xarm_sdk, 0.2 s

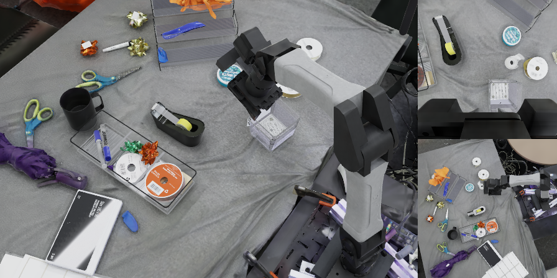R 367 -157 168, 29 -15 -94, -21 -97 9, 39. Camera 55 479 1151, 32 -43 -85, -80 -59 0
arm.set_servo_cartesian([366.8, -156.7, 168.4, 174.6, -18.6, -10.6])
arm.set_gripper_position(450)

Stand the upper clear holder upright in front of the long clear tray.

arm.set_servo_cartesian([356.4, -161.6, 145.9, 174.0, -14.1, -10.5])
arm.set_gripper_position(455)
